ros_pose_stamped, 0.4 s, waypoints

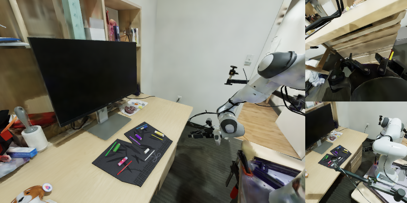R 424 -379 -106, 87 23 -44, 6 -93 -35, 87. Camera 277 390 526, 49 -75 -45, -82 -57 6
pose: {position: {x: 0.4242, y: -0.3791, z: -0.1063}, orientation: {x: -0.847, y: 0.064, z: -0.500, w: 0.171}}
gripper: {position: 0.0870}

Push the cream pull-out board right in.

finished: true
